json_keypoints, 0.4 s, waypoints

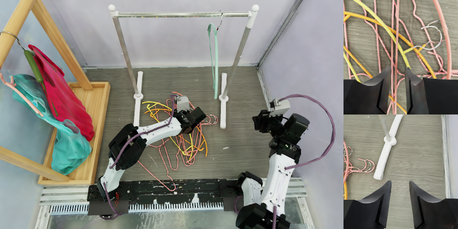R 269 -372 209, 90 9 -43, 9 -100 -1, 34. L 333 -39 60, 70 9 -71, 14 -99 2, 24. Camera -86 28 947, 46 -2 -89, -3 -100 1
{"right": {"points": [161.5, -382.5, 260.9, 267.0, -345.4, 209.5, 271.9, -399.1, 209.2]}, "left": {"points": [249.1, -50.0, 145.0, 336.5, -61.4, 60.6, 330.1, -17.6, 59.8]}}

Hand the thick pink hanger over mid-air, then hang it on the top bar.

{"right": {"points": [161.5, -382.5, 261.1, 267.0, -345.6, 209.7, 271.9, -398.8, 209.4]}, "left": {"points": [245.9, -47.5, 124.8, 332.2, -58.4, 39.3, 326.3, -15.0, 39.1]}}
